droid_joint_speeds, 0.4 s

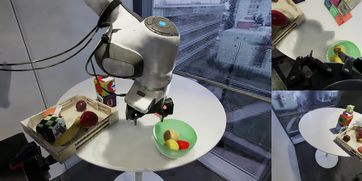R joints -8 13 -19 -128 36 139 70, 517 -205 122, 21 26 -94, 83 -56 3, 88. Camera 190 -490 483, 60 64 -48, 72 -69 0

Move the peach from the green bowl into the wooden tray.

[-0.23, 0.30, -0.01, 0.49, 0.09, -0.31, 0.14, 0.00]
